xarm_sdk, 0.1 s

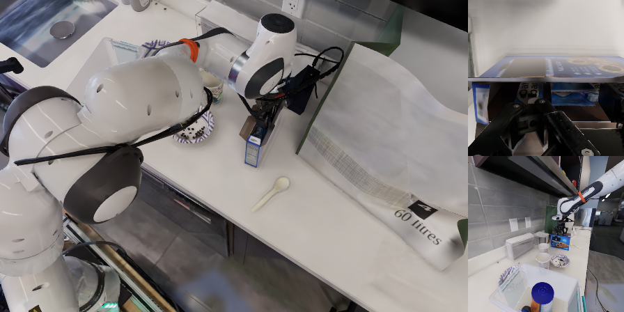R 651 -82 134, 1 -3 -100, -96 -27 0, 53. Camera 167 -360 974, 35 29 -89, 65 -76 0
arm.set_servo_cartesian([651.1, -82.3, 134.2, -180.0, -2.1, -74.5])
arm.set_gripper_position(514)

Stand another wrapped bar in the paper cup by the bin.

arm.set_servo_cartesian([650.4, -81.6, 121.7, -180.1, -2.2, -74.4])
arm.set_gripper_position(521)
